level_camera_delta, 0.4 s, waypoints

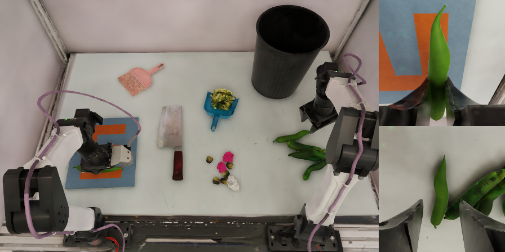R 395 897 531, 24 97 9, 38 -1 -93, 46. L -314 909 379, 17 98 -2, 3 -2 -100, 14. Camera 968, -2 86 51, 100 2 0

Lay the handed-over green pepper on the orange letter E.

R498539501500500501501 L499518504501497500486
